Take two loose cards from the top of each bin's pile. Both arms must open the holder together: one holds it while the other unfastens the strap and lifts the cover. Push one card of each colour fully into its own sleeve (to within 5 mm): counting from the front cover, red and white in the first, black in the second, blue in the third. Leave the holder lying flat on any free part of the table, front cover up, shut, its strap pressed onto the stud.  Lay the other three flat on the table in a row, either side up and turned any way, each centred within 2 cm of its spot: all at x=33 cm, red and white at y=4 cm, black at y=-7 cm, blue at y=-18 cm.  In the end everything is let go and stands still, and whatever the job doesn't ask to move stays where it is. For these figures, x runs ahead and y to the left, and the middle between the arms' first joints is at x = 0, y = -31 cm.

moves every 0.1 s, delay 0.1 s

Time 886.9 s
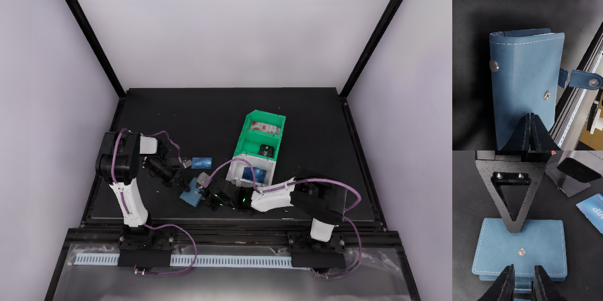C559 R473720342431561539550501587010 L458733347568562461554422469000

R528516482492502488490 L497506502502502503500
R524526486492502488495 L497506503502502503500
R514524491494502491500 L497506502502502503500
R506520496495502493500 L497506503502502503500
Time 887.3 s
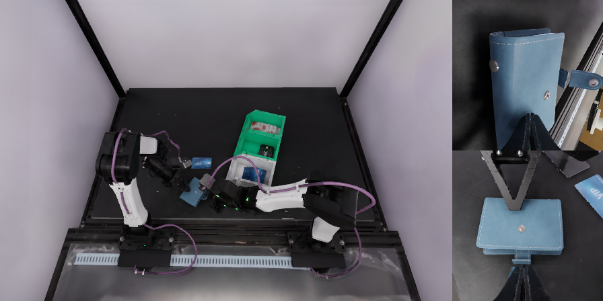C559 R478722339438569536551501586000 L458733347568562461554422469000

R498516499496501495500 L497506503502502503500
R492511502496501496500 L497506502502502503500
R494512503496501495500 L497506503502502503500
R495510504497501496500 L497506502502502503500
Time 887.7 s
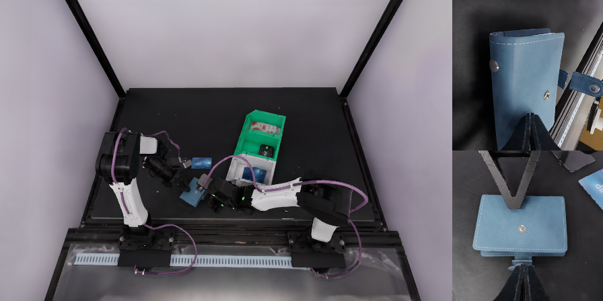C559 R476726340440572535551500586000 L458733347567562461554422469000

R492503505 L497506503502502503500
R490500506 L497506503502502503500
R490500507 L497506503502502503500
R490501508 L497505503502502503500
